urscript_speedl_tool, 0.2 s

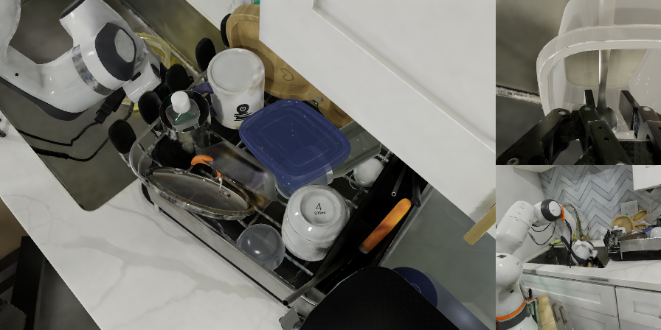R -103 966 584, 54 81 -23, 39 0 92, 32. Camera 780, 0 89 46, 100 0 0

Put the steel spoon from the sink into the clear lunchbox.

speedl(in_tool([-0.001, -0.001, 0.001, 0.00, 0.00, 0.00]), a=5)
rq_move(162)
